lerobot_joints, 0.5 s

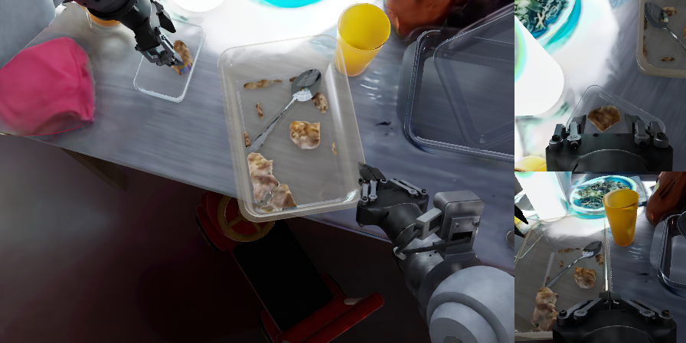R joints 1 37 -52 106 99 -27 26, 570 -88 81, 60 40 -70, 42 -90 -16, 2. L joints 141 69 -60 -44 -85 22 49, 685 227 50, 14 -24 -96, -86 -52 0, 57. Camera 359 -2 811, 22 7 -97, 28 -96 0
{"right_j1.pos": 1.3, "right_j2.pos": 37.3, "right_j3.pos": -51.6, "right_j4.pos": 105.6, "right_j5.pos": 99.1, "right_j6.pos": -27.2, "right_j7.pos": 25.5, "right_grip.pos": 2, "left_j1.pos": 141.0, "left_j2.pos": 68.8, "left_j3.pos": -60.1, "left_j4.pos": -44.1, "left_j5.pos": -84.7, "left_j6.pos": 22.0, "left_j7.pos": 49.0, "left_grip.pos": 63}

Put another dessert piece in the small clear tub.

{"right_j1.pos": 1.3, "right_j2.pos": 37.3, "right_j3.pos": -51.6, "right_j4.pos": 105.6, "right_j5.pos": 99.1, "right_j6.pos": -27.2, "right_j7.pos": 25.5, "right_grip.pos": 0, "left_j1.pos": 131.7, "left_j2.pos": 70.4, "left_j3.pos": -60.6, "left_j4.pos": -53.0, "left_j5.pos": -84.2, "left_j6.pos": 26.0, "left_j7.pos": 49.9, "left_grip.pos": 56}
